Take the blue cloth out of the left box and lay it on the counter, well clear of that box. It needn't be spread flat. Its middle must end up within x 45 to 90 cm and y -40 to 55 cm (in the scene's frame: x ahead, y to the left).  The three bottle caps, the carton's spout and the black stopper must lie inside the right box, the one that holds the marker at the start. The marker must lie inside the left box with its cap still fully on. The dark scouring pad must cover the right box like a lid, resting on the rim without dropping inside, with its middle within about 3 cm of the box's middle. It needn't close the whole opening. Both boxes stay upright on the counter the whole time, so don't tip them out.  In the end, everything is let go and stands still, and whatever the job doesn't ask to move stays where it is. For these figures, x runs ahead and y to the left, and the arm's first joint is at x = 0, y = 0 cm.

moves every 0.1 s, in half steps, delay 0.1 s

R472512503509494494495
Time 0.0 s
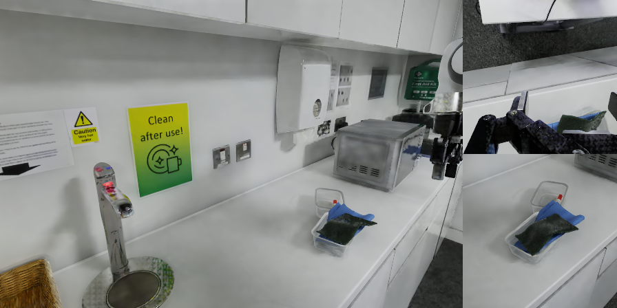C518 R636570399493598481417484446087e669507296

R444522507516488487495
R403538513531478479486
R375550515540472471491
R361558516545470466483
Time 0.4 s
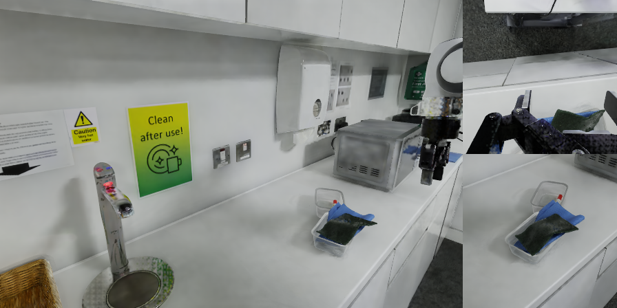C518 R624574401502600491422496437072e668506296

R359560516549468465491
R359560520549468467484
R360560524549468467492
R358560526547470468484
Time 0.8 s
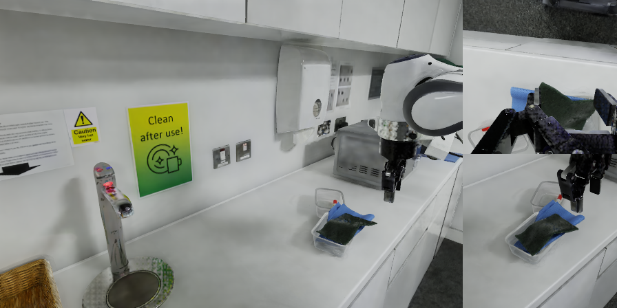C518 R602583402519597518437526427054e663505298

R357560528547470468491
R353560529545468468483
R349560530545468468491
R389540525531478480493
